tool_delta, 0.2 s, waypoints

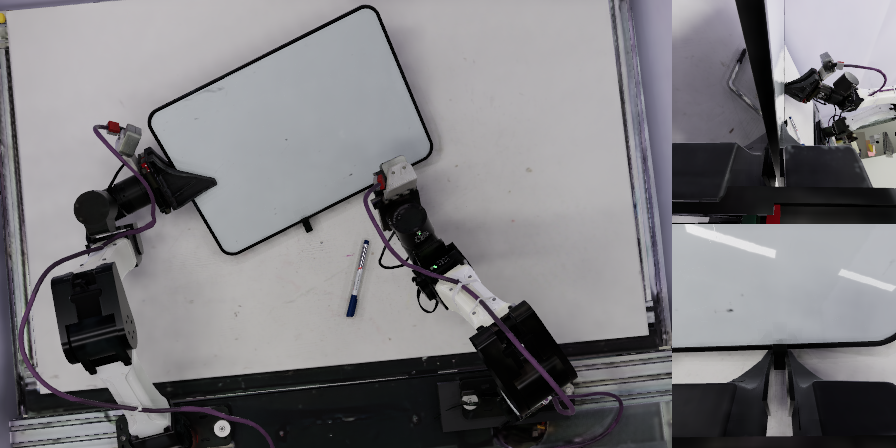R 82 1495 141, -39 56 73, 90 6 43, 13. L -218 1419 149, 89 -1 45, 21 -87 -45, 3. Camera 1520, 0 100 5, 100 0 0

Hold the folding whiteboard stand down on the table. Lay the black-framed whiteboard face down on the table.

R497500502500500500487 L507501502500501499497
